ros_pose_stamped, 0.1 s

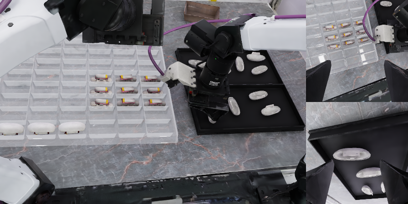R 255 -139 46, 3 3 -100, 99 -17 2, 77. L 220 112 303, 74 -31 -60, -23 -95 20, 87. Camera -266 190 713, 61 -20 -77, -12 -98 16
right_pose: {position: {x: 0.2547, y: -0.1390, z: 0.0460}, orientation: {x: -0.763, y: -0.646, z: -0.022, w: 0.004}}
right_gripper: {position: 0.0771}
left_pose: {position: {x: 0.2200, y: 0.1121, z: 0.3029}, orientation: {x: 0.892, y: -0.064, z: 0.425, w: 0.142}}
left_gripper: {position: 0.0872}

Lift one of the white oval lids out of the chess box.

right_pose: {position: {x: 0.2530, y: -0.1370, z: 0.0356}, orientation: {x: -0.768, y: -0.641, z: -0.013, w: 0.011}}
right_gripper: {position: 0.0757}
left_pose: {position: {x: 0.2201, y: 0.1121, z: 0.3030}, orientation: {x: 0.892, y: -0.064, z: 0.425, w: 0.142}}
